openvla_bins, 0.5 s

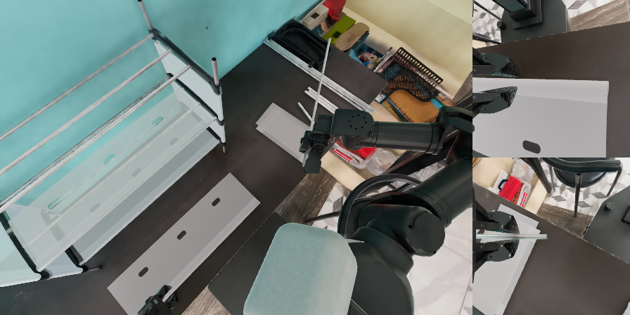R 286 -23 979, 8 24 97, -96 -24 14, 9. L -231 482 867, 10 7 99, -70 -70 12, 16. Camera 996, 0 -34 -94

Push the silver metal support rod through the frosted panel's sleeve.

113 143 125 128 131 142 0 121 136 125 129 127 126 0
